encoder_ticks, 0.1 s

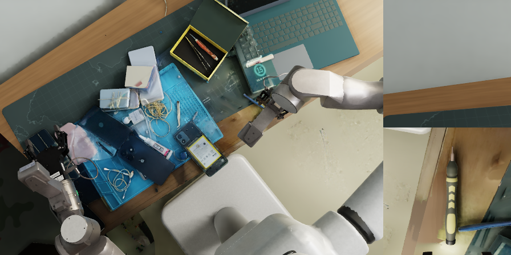R joints 122 80 -130 -128 6 35 78, 281 -294 93, 0 0 -100, 99 16 0, 43. L joints -10 11 1 -116 -11 52 -5, 573 226 198, 95 -17 -28, -18 -98 1, 70. Camera 288 -21 1093, 8 -7 -99, -62 -79 0
3441,2959,571,587,2115,2443,2941,43,1933,2178,2055,723,1920,2643,1990,70

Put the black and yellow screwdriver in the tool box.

3396,2940,552,582,2125,2462,2864,34,1933,2178,2055,723,1920,2643,1990,70
